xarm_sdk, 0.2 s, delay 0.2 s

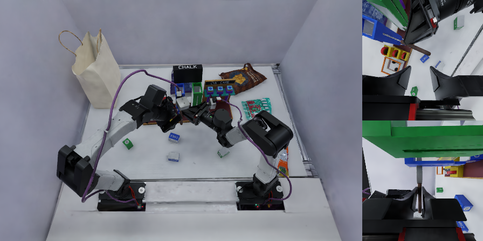R 328 28 174, 66 75 0, -1 1 -100, 12. L 259 85 194, 33 -57 -75, -90 -43 -7, 54. Camera -171 40 954, 49 0 -87, -1 -100 0
right.set_servo_cartesian([328.2, 28.2, 173.5, -89.9, 0.5, -41.0])
right.set_gripper_position(126)
left.set_servo_cartesian([259.4, 84.8, 193.8, -174.8, -40.9, -67.8])
left.set_gripper_position(574)

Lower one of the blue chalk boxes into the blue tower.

right.set_gripper_position(0)
left.set_servo_cartesian([210.4, 90.5, 155.3, -178.8, -46.2, -87.9])
left.set_gripper_position(578)
